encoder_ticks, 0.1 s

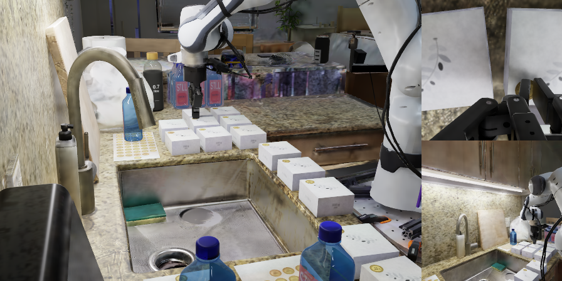R joints -48 31 -14 -100 10 129 -54, 328 -574 60, 0 2 -100, 21 98 2, 5. Camera 875 772 459, -39 -87 -32, -91 41 0
1505,2405,1883,916,2164,3514,1438,5

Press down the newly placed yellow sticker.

1506,2407,1884,907,2164,3536,1436,5
